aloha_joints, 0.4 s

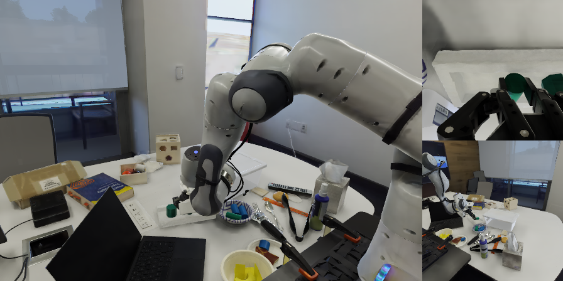R joints 34 65 -24 -105 -2 184 50, 655 94 40, 37 -19 -91, 39 92 -3, 29. Camera -87 588 664, 73 -59 -34, -61 -79 3
[0.599, 1.132, -0.412, -1.836, -0.036, 3.216, 0.877, 0.33]

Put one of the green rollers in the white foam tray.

[0.582, 1.140, -0.401, -1.832, -0.043, 3.260, 0.869, 0.01]
